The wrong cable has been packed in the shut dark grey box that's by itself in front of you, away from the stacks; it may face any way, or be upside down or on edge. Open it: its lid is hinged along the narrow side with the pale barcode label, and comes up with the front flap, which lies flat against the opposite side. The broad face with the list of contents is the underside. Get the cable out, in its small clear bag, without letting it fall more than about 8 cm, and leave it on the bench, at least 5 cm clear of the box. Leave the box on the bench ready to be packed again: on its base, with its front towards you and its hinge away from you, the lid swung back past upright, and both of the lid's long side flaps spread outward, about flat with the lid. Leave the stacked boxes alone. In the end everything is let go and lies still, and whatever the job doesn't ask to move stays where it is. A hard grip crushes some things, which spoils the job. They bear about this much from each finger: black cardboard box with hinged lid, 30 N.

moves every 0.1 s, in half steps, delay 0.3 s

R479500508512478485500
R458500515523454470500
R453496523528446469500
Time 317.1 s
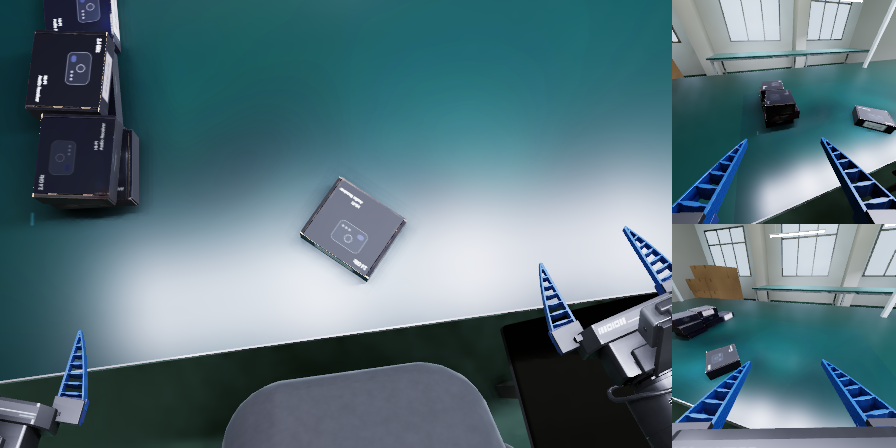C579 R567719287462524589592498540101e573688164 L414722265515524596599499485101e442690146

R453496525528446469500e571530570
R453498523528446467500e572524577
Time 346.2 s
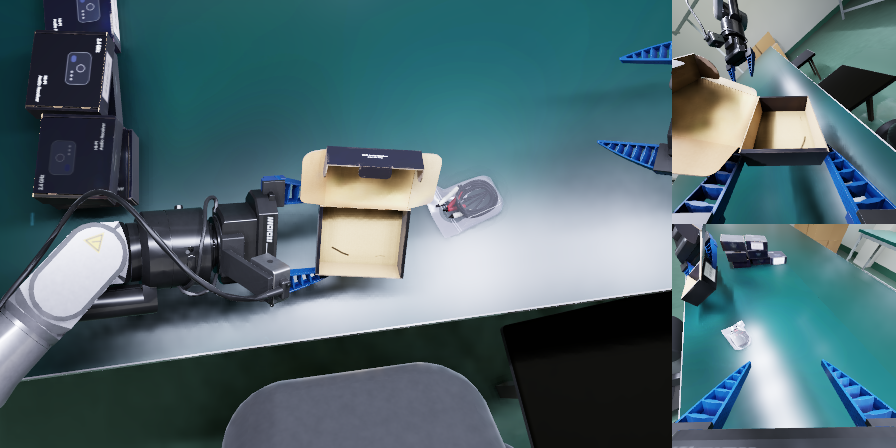C579 R580725332429564529527488595100e611654255 L497738293594531515499547412091e398698228

L464560484455486493500
L481558490480494498500
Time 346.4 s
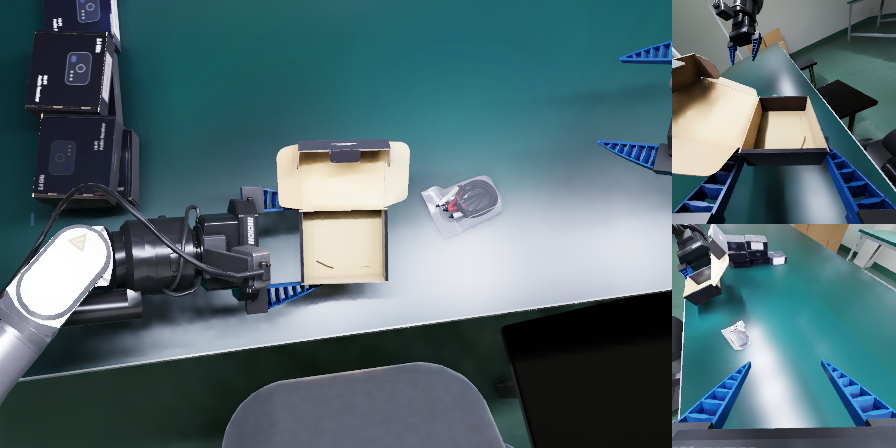C579 R580725332429564529527488595100e611654255 L491744291594531514507522403091e398698226

L498538496492498497500e525524497
L500526498e521520496
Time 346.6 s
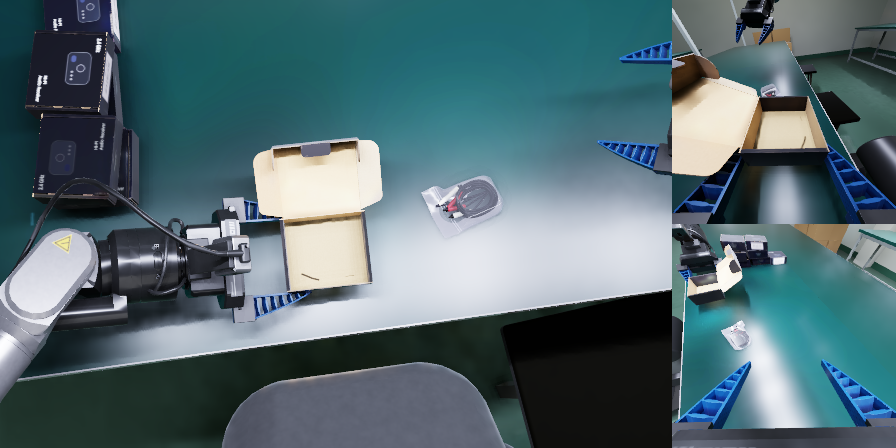C579 R580725332429564529527488595100e611654255 L487751289594532514513504401091e399699226

L502510502
L500504500
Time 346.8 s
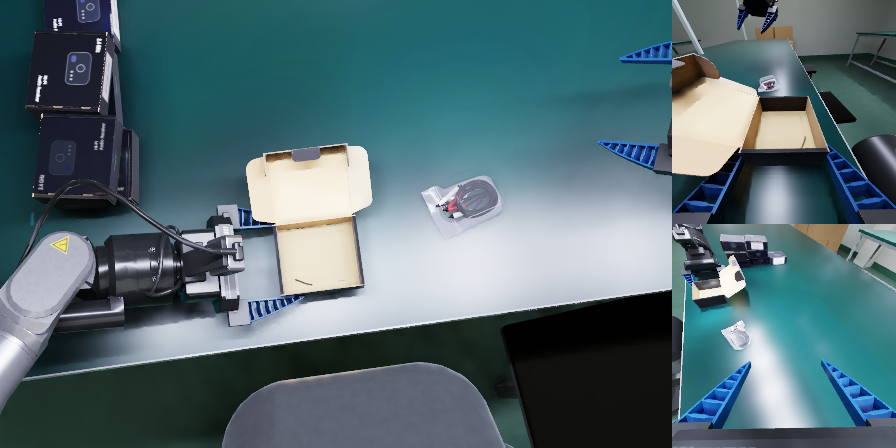C579 R580725332429564529527488595100e611654255 L486755288594531513514500401091e400701225

hold
hold
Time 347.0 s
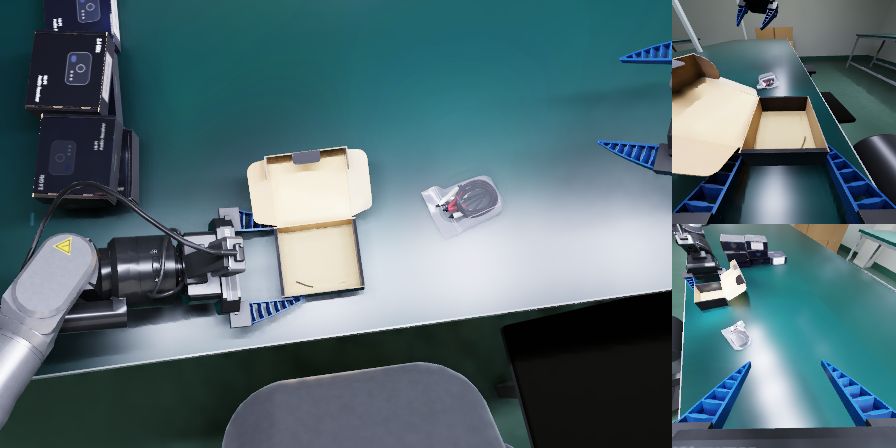C579 R580725332429564529527488595100e611654255 L486756289594531513514500401091e402702225

L500502498500500500514
L500500498500500500511
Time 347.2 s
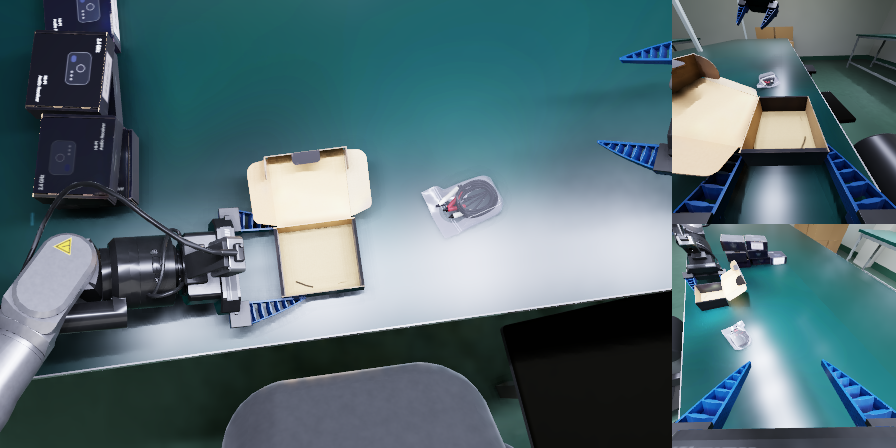C579 R580725332429564529527488595100e611654255 L486756289594531513514500401091e402702225

L500500500500500500508
hold
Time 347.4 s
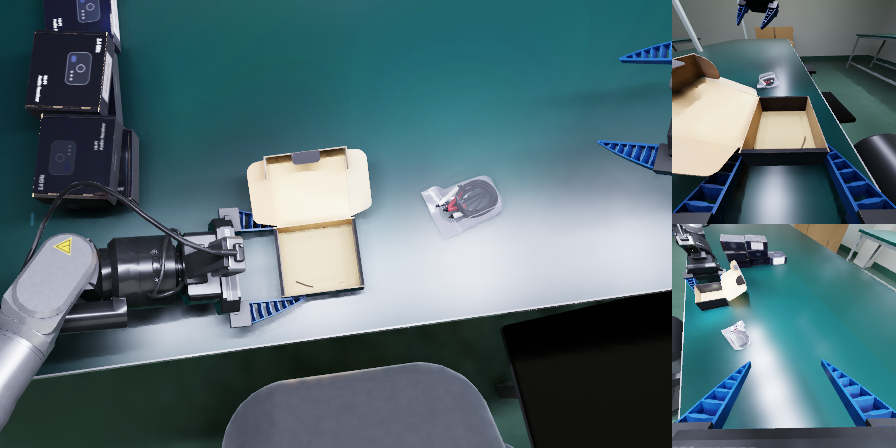C579 R580725332429564529527488595100e611654255 L486756289594531513514500401093e402702225

hold
hold
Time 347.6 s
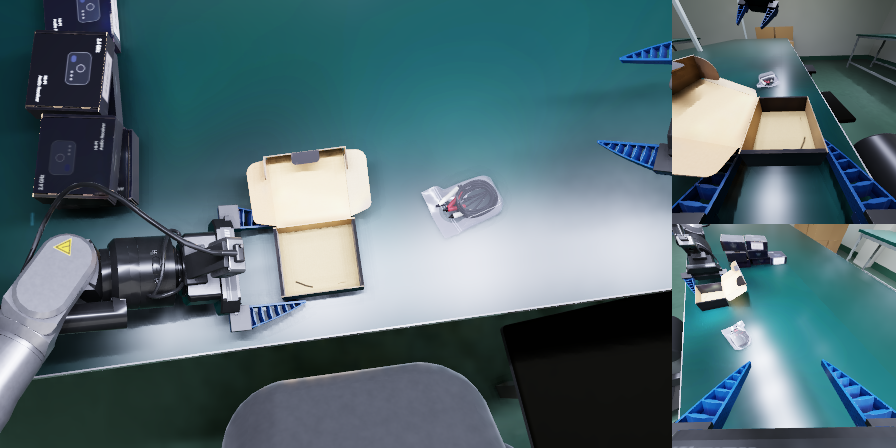C579 R580725332429564529527488595100e611654255 L486756288594531513514500401100e402702225

L474492495
L449484492
L434482493
L436480493
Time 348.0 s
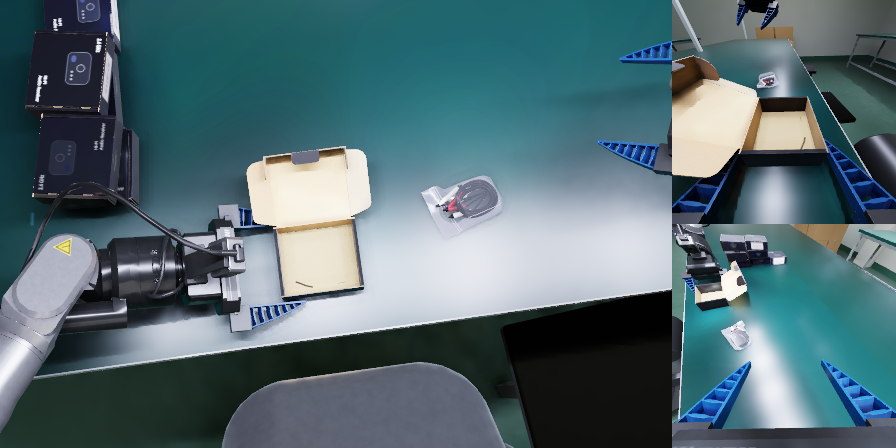C579 R580725332429564529527488595100e611654255 L485756288594531513514500401100e401701224

L438474493
L440466493
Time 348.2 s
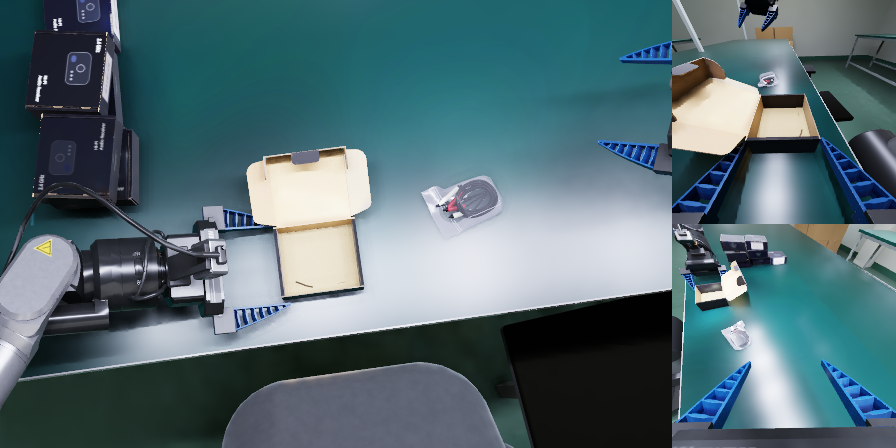C579 R580725332429564529527488595100e611654255 L478754287594531513514500401100e398699223

L458442495
L472424497
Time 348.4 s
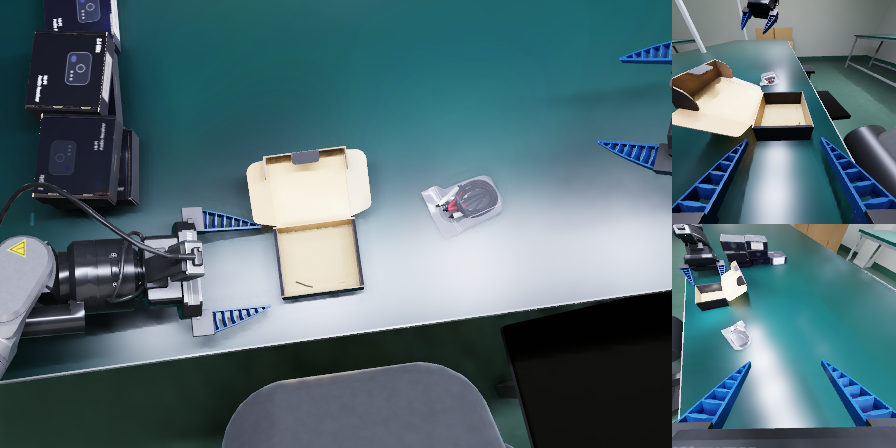C579 R580725332429564529527488595100e611654255 L472751286594531513514500401100e395697221

L486448498
L494484499
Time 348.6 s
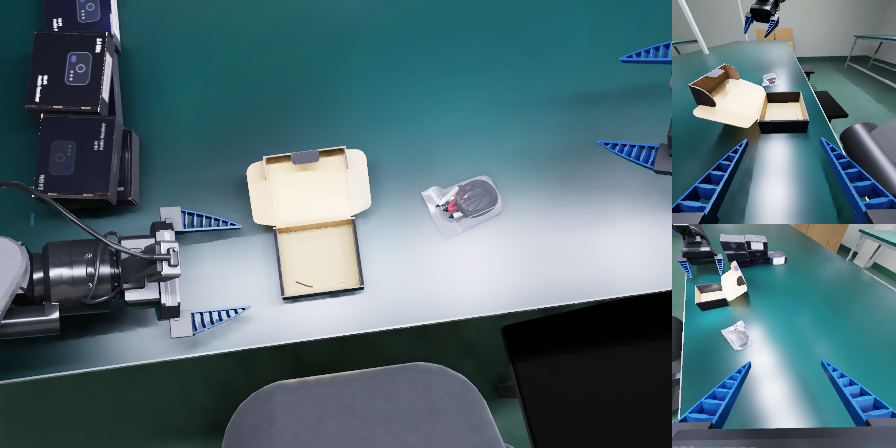C579 R580725332429564529527488595100e611654255 L467746286594531513514500401100e392694220

hold
hold
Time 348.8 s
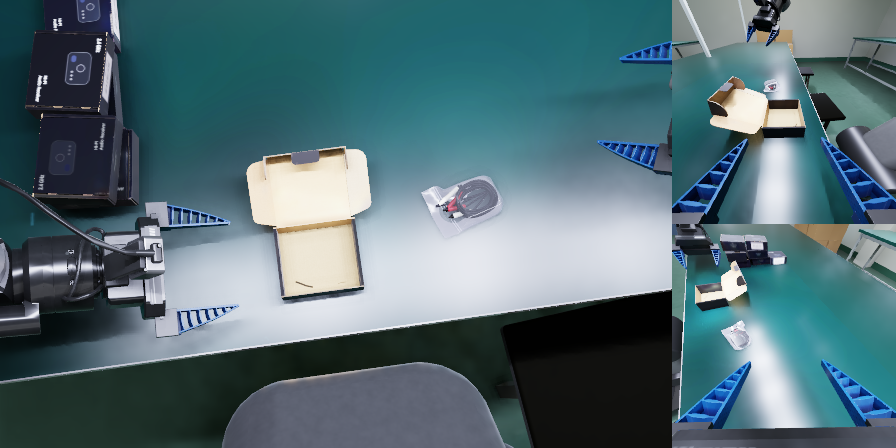C579 R580725332429564529527488595100e611654255 L466740286594531513514501401100e389691218

hold
hold
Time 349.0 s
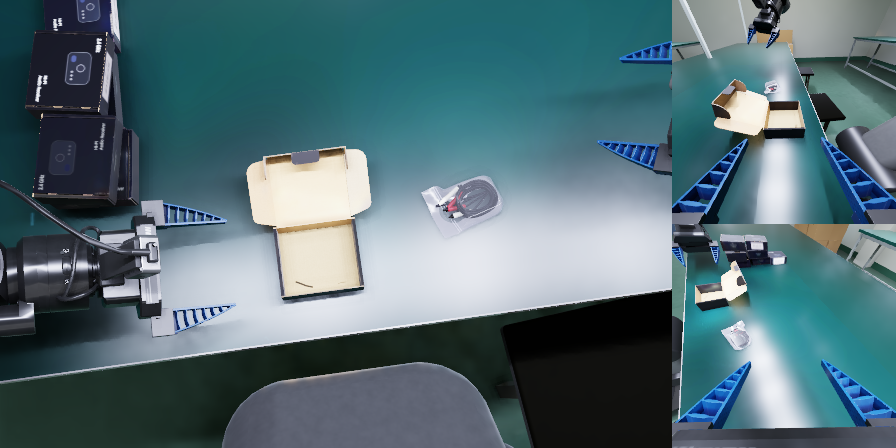C579 R580725332429564529527488595100e611654255 L466740286594531513514500401100e389690218

hold
hold
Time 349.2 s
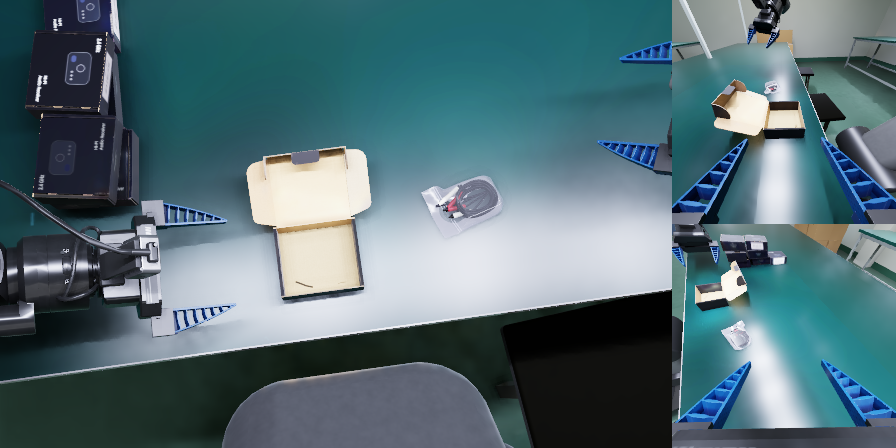C579 R580725332429564529527488595100e611654255 L466740286594531513514500401100e389690218

hold
hold
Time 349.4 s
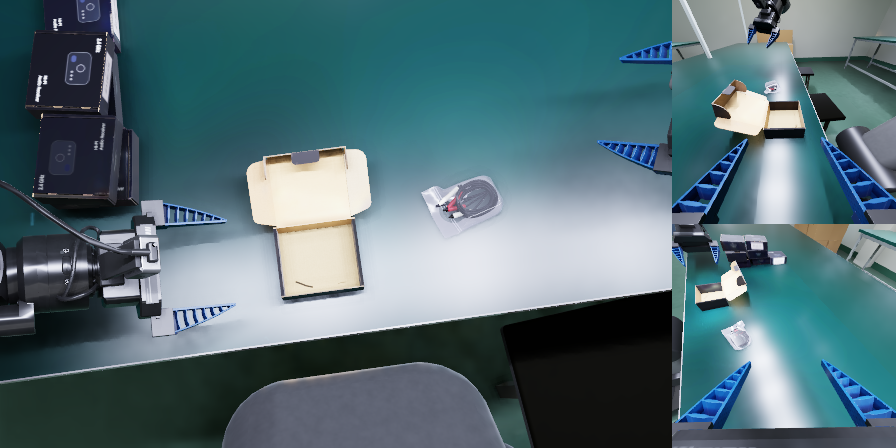C579 R580725332429564529527488595100e611654255 L466740286594531513514500401100e389690218

hold
hold
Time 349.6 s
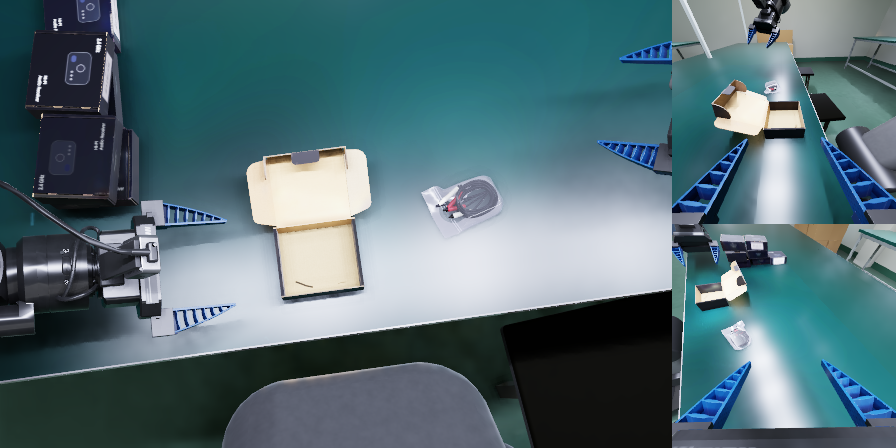C579 R580725332429564529527488595100e611654255 L466740286594531513514500401100e389690218

hold
hold
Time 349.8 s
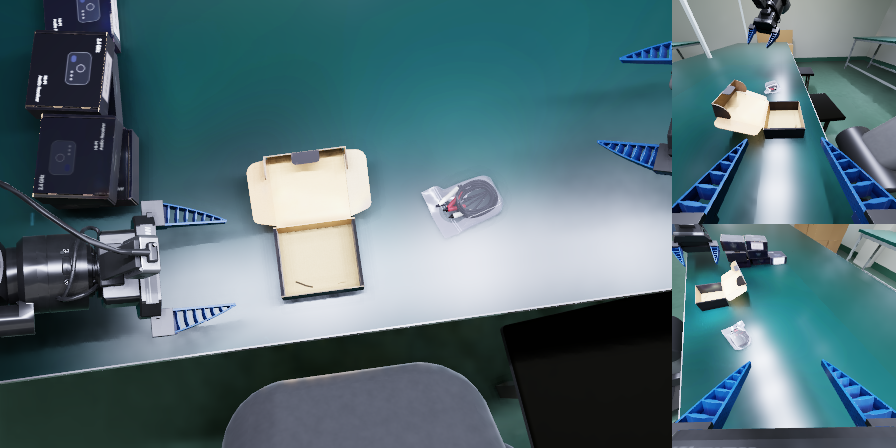C579 R580725332429564529527488595100e611654255 L466740286594531513514500401100e389690218

hold
hold
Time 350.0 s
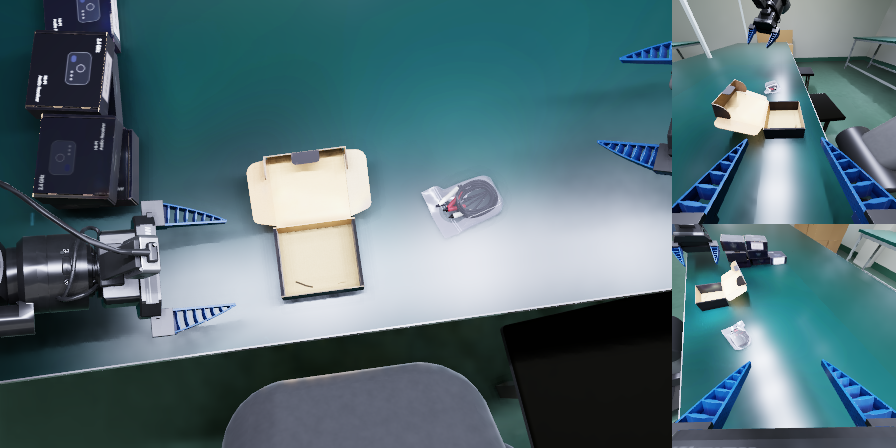C579 R580725332429564529527488595100e611654255 L466740286594531513514500401100e389690218

done
